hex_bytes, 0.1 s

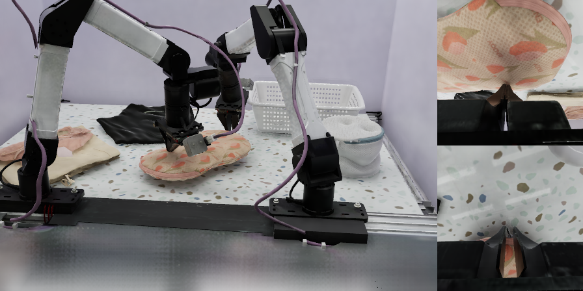R 43 503 1357, 15 94 30, 94 -4 -35, 14. L -114 478 1162, 0 99 17, -80 10 -60, 0. Camera 547, 0 37 93, 100 -1 0

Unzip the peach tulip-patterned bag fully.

7EC79E7F98327ED746D9E80080080080B80B7FEFFF
